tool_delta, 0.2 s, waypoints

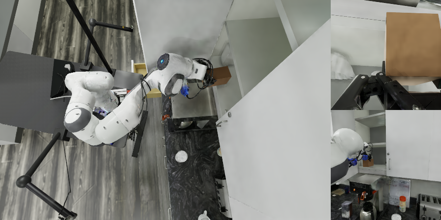R 248 809 455, 75 64 18, -24 1 97, 62. Camera 1421, 0 95 31, 100 0 0

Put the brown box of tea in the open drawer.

R526493463499499500501
